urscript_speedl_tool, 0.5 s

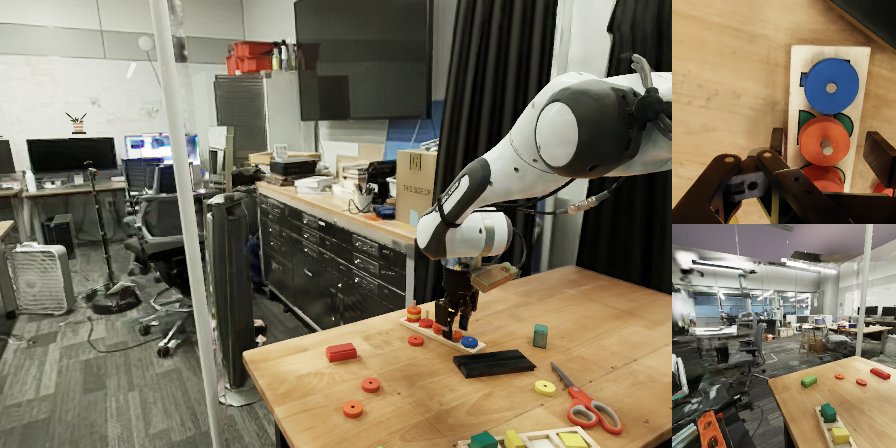R 276 486 897, 0 100 1, -76 0 -65, 57. Camera 515, 0 24 97, 100 1 0

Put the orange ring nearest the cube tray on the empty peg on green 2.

speedl(in_tool([-0.002, 0.000, -0.147, 0.00, 0.01, 0.00]), a=5)
rq_move(0)
